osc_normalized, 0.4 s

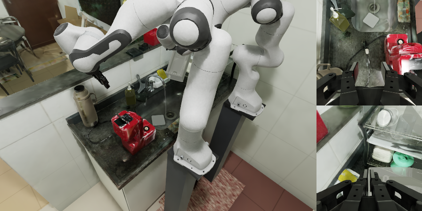R 481 -129 388, 34 -67 -66, -91 -42 -3, 3. L 445 430 416, 0 -34 -94, -100 0 0, 40. Camera -295 760 1007, 52 -49 -70, -69 -72 0

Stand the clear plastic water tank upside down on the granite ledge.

[0.144, 0.519, 0.412, -0.388, -0.252, 0.297, 1.00, 0.000, 0.000, 0.000, 0.000, 0.000, 0.000, 0.05]
